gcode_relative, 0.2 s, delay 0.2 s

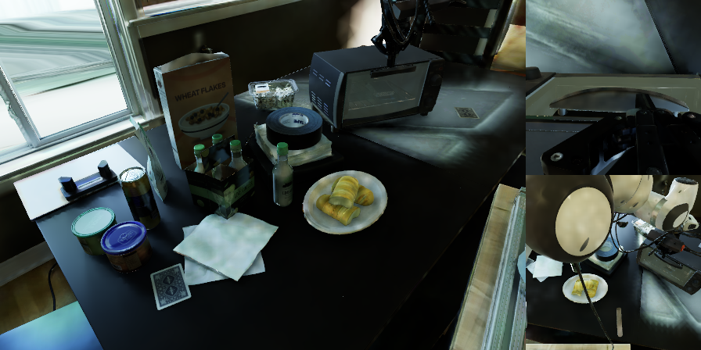R 469 -464 227, -5 -8 -100, 61 79 -9, 0. Camera 177 511 545, 51 -62 -59, -80 -60 -4

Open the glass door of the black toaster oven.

G91 G1 X-0.8 Y0.4 Z-3.7
